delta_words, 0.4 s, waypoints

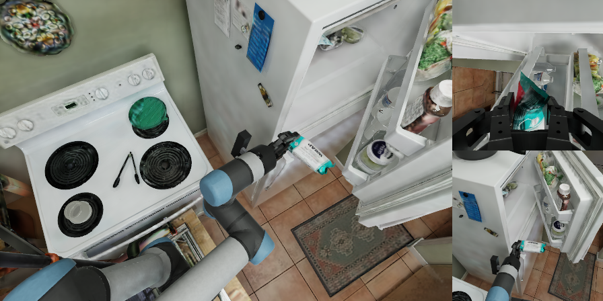R 188 621 316, 76 29 58, 21 -96 21, 33. Camera 1074, 0 91 42, 100 0 0

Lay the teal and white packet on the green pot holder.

R left 145 down 49 away 42 tipnear 9 ccw 20 tipleft 4 close 33
